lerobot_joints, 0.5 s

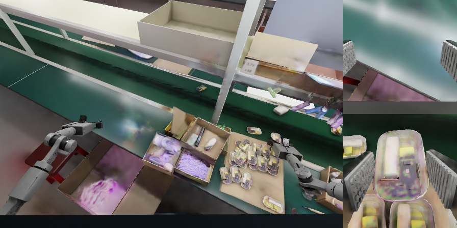R joints -95 65 52 -67 124 -36 -52, 542 -609 63, 78 -28 -56, -30 -95 5, 50. L joints 75 104 -93 -79 10 44 -18, 606 433 161, 74 0 -67, -3 -100 -3, 81. Torso joints 283. Base. Camera 60 0 889, 64 0 -77, 0 -100 0
{"right_j1.pos": -94.7, "right_j2.pos": 65.3, "right_j3.pos": 52.4, "right_j4.pos": -66.7, "right_j5.pos": 123.6, "right_j6.pos": -35.6, "right_j7.pos": -52.1, "right_grip.pos": 62, "left_j1.pos": 74.5, "left_j2.pos": 103.6, "left_j3.pos": -93.3, "left_j4.pos": -79.2, "left_j5.pos": 10.3, "left_j6.pos": 43.6, "left_j7.pos": -17.6, "left_grip.pos": 100, "t1.pos": 283.0, "forward.pos": 0.0, "left.pos": 0.0, "turn_left.pos": 0.0}

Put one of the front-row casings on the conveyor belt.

{"right_j1.pos": -83.0, "right_j2.pos": 70.4, "right_j3.pos": 55.4, "right_j4.pos": -46.9, "right_j5.pos": 125.3, "right_j6.pos": -27.9, "right_j7.pos": -47.9, "right_grip.pos": 47, "left_j1.pos": 74.5, "left_j2.pos": 103.6, "left_j3.pos": -93.3, "left_j4.pos": -79.2, "left_j5.pos": 10.3, "left_j6.pos": 43.6, "left_j7.pos": -17.6, "left_grip.pos": 100, "t1.pos": 283.0, "forward.pos": 0.0, "left.pos": 0.0, "turn_left.pos": 0.1}
